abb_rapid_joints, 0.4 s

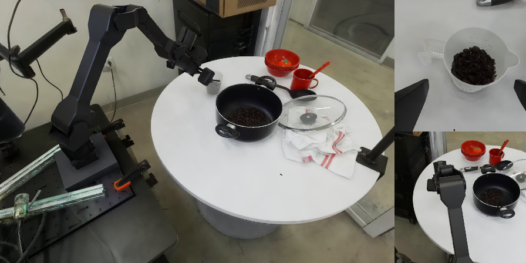R joints 21 139 84 7 12 12, 539 170 102, 68 3 -73, 7 -100 2, 86. Camera 67 -490 652, 36 56 -74, 82 -57 -4
MoveAbsJ [21.2,138.9,83.5,6.8,12.4,11.9], vmax, fine, tool0;
g_MoveTo 86.0;

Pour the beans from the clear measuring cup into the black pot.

MoveAbsJ [21.7,142.0,79.1,21.1,15.2,11.7], vmax, fine, tool0;
